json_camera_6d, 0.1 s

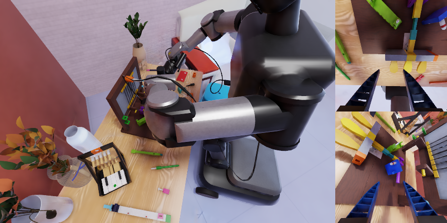R -88 -114 944, -50 86 9, -76 -38 -53, 59. L -22 33 808, 2 55 83, 21 -82 54, 59. Camera 796, -1 -56 -83
{"right": {"position": [-0.088, -0.114, 0.944], "rotation": [0.424, 0.334, -0.842, -0.756, -0.382, -0.532], "gripper": 0.059}, "left": {"position": [-0.022, 0.033, 0.808], "rotation": [-0.977, -0.166, 0.134, 0.213, -0.816, 0.537], "gripper": 0.059}}

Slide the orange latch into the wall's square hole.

{"right": {"position": [-0.083, -0.117, 0.944], "rotation": [0.452, 0.330, -0.829, -0.762, -0.340, -0.551], "gripper": 0.060}, "left": {"position": [-0.028, 0.046, 0.803], "rotation": [-0.979, -0.170, 0.113, 0.204, -0.821, 0.534], "gripper": 0.060}}
